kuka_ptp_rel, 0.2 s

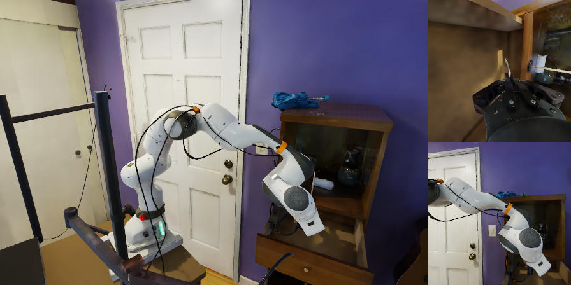R joints -69 28 4 -102 59 121 -27, 432 -537 -405, 73 23 -64, 62 17 77, 5. Camera -383 -922 184, 61 73 -31, 77 -64 0

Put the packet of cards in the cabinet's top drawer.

PTP_REL {A1 1.21, A2 0.53, A3 -0.34, A4 0.16, A5 -1.43, A6 1.60, A7 1.08}
GRIP(18.2)
